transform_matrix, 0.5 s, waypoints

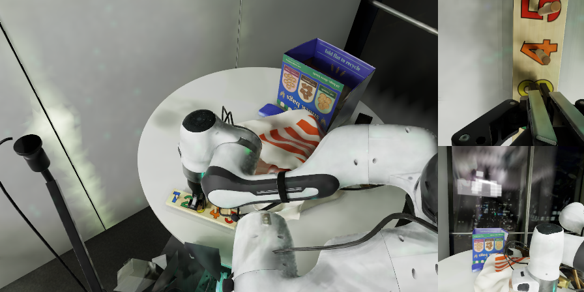R 215 245 49, 0 2 -100, -100 -9 -1, 8. Camera -213 -4 868, 60 28 -75, 44 -90 2
matrix: 0.092 -0.996 0.004 0.215 -0.996 -0.092 0.018 0.245 -0.018 -0.006 -1.000 0.049; gripper: 0.008

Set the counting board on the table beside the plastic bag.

matrix: 0.081 -0.997 -0.002 0.206 -0.997 -0.081 0.000 0.241 0.000 0.002 -1.000 0.031; gripper: 0.000
